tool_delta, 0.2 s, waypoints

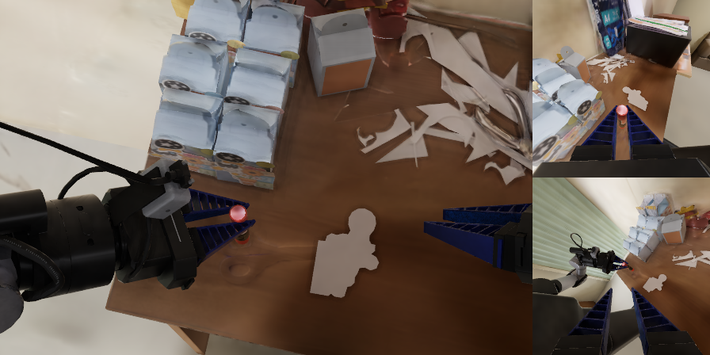R 150 679 163, -81 51 30, 59 67 45, 36. L -24 841 207, 87 41 27, 34 -10 -94, 18. Camera 949, 0 96 28, 100 0 0

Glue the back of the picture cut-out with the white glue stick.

R501502497499501500501 L490498502500500505482
